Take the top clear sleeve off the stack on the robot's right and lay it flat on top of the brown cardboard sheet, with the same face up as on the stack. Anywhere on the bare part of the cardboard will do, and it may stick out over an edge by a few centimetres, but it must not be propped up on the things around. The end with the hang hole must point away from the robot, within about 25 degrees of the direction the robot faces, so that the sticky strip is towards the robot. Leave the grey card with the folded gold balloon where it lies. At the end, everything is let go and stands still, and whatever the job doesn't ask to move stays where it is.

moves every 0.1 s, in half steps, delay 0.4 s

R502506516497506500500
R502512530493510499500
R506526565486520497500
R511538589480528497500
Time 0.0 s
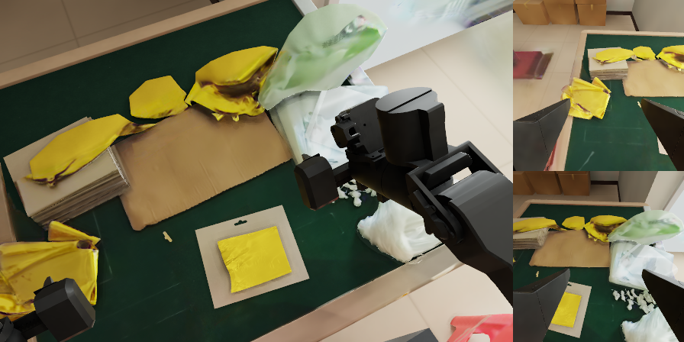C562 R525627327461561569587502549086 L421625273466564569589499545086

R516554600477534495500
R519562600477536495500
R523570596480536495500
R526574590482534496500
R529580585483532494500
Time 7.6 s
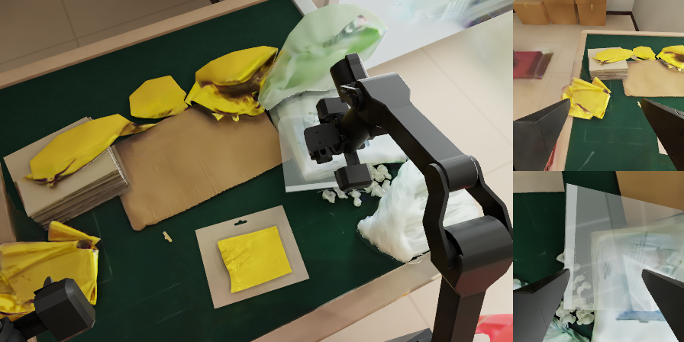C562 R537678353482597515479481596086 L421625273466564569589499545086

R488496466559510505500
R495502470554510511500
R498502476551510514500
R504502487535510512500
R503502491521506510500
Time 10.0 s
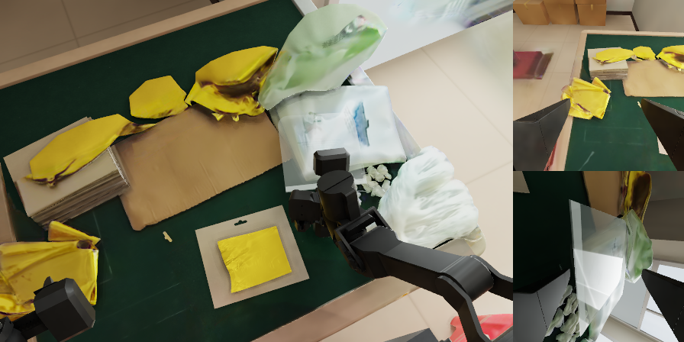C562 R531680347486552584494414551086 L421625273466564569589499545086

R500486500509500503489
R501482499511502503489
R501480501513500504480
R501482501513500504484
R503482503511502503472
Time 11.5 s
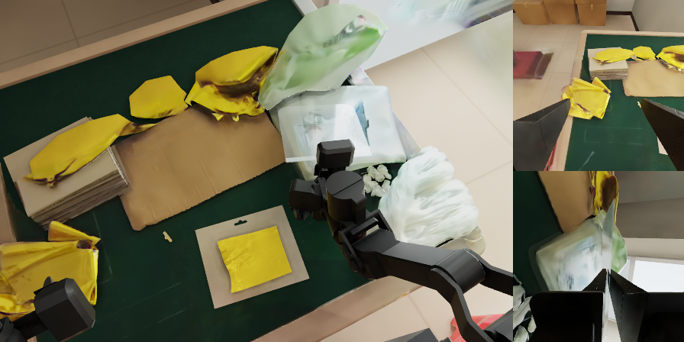C562 R531670351484533593499406533000 L421625273466564569589499545086

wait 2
R490500487500496500500
R479498476500492500500
R451494452500484500500
R430486437499476499500
R410480434496470499500
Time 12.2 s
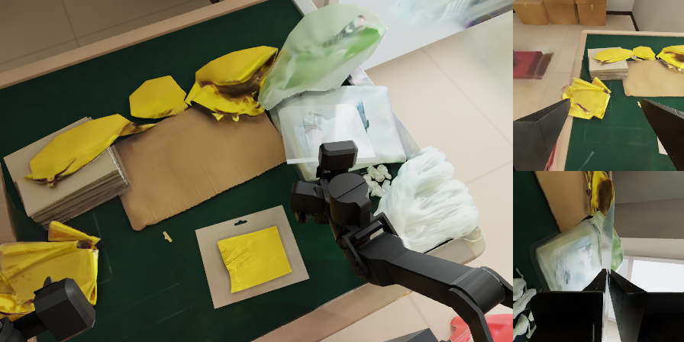C562 R531667348484533593498406533000 L421625273466564569589499545086

R403476441491468497500
R389482461489466497500
R385492477487464496500
R385510500489464494500
R387522515490464493500
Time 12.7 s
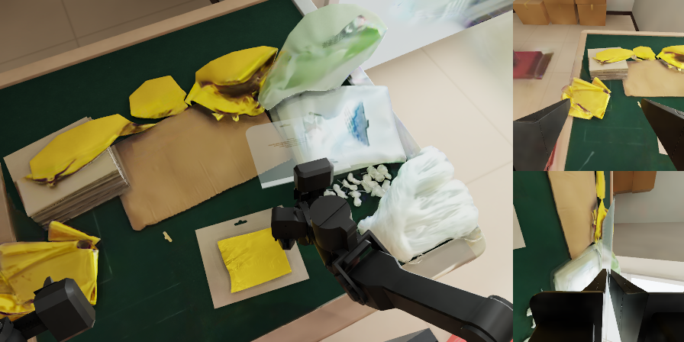C562 R515664336468534588491406534000 L421625273466564569589499545086

R391530531494468494500
R396536538497472497500
R408534539499484499500
R418530537
R435520535
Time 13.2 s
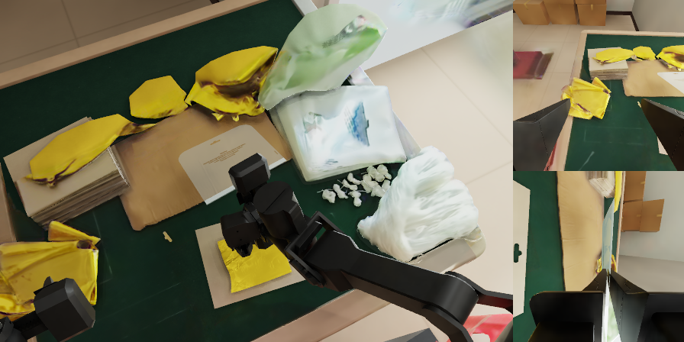C562 R486665335445544571477410538000 L421625273466564569589499545086

R448516530
R466508523
R479506513
R492504506
hold
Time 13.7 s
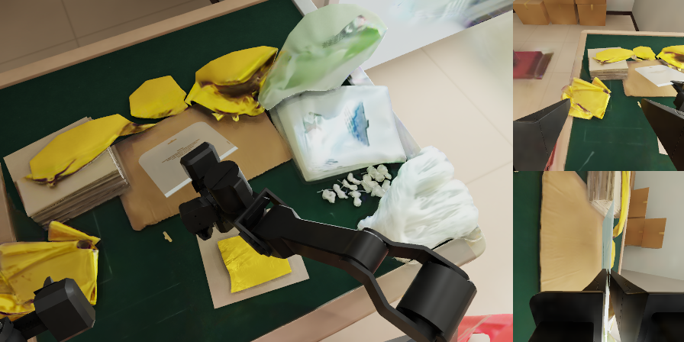C562 R466672344439546565472411536000 L421625273466564569589499545086

hold
hold
R499502499500500500517
R500500500500500500517
R500500500500500500514
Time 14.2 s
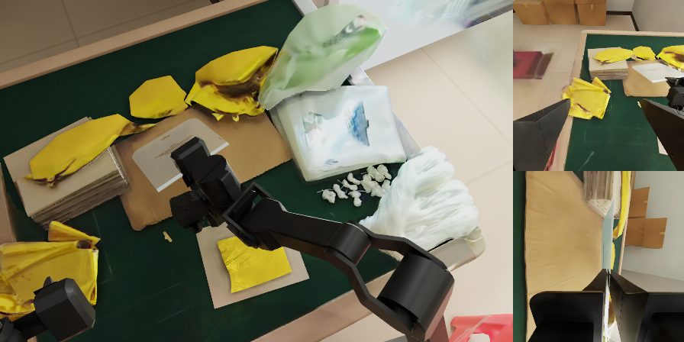C562 R462673347439546565472411536000 L421625273466564569589499545086

hold
hold
hold
hold
R500502500500500500518
R500502500500500500518
